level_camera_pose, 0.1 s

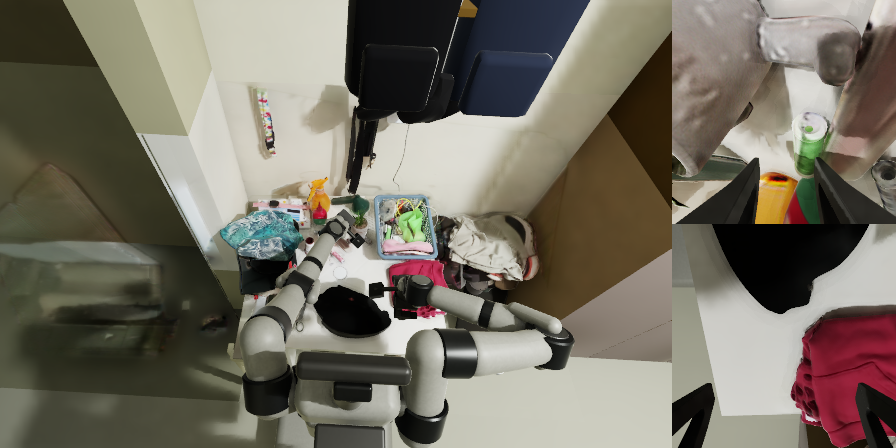R 232 1067 436, 0 100 -1, 4 1 100, 89. L 48 1174 802, 0 85 52, -68 38 -62, 34. Camera 1215, 2 82 57, 100 -3 0
R558767359500600499504501600089 L512794451500585552432538438034

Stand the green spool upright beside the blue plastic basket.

L512794450500585552432538437036
